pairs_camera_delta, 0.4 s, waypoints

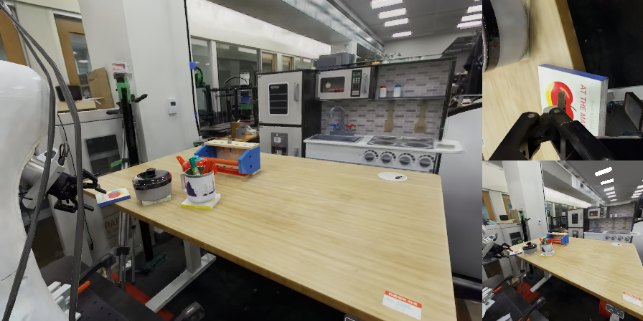R -477 133 818, 64 52 57, -55 82 -13, 64. Camera 348, -6 -96 -29

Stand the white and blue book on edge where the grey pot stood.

position x=+4 y=+3 z=+9 rotation rx=-2.2 ry=-1.7 rz=-0.5 grip=+1
